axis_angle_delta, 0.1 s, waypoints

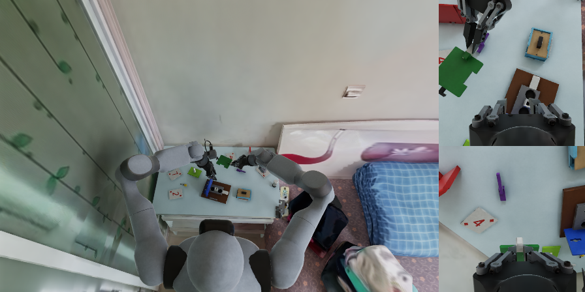R 636 -57 112, 29 59 -76, -90 44 0, 12. L 532 41 138, -1 -34 -94, -99 -13 5, 39. Camera -103 -24 1396, 56 3 -83, 3 -100 -2

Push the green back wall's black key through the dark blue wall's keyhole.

right position: 0.0 0.0 0.1; rotation: -0.34 0.22 0.91 0.8; gripper: 0.0
left position: 1.4 -2.0 1.2; rotation: 0.10 -0.08 0.99 9.1; gripper: 3.9
